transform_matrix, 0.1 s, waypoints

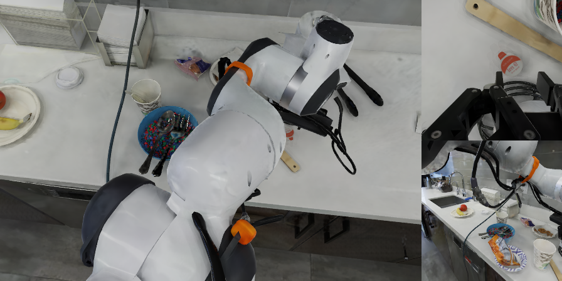R 623 -416 100, 3 0 -100, 42 91 1, 44. Camera 167 -207 873, 46 2 -89, 2 -100 -1
matrix: -0.909 0.416 0.027 0.623 0.416 0.909 0.001 -0.416 -0.024 0.012 -1.000 0.100; gripper: 0.044

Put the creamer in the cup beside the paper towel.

matrix: -0.913 0.405 0.053 0.629 0.405 0.914 -0.002 -0.417 -0.049 0.019 -0.999 0.066
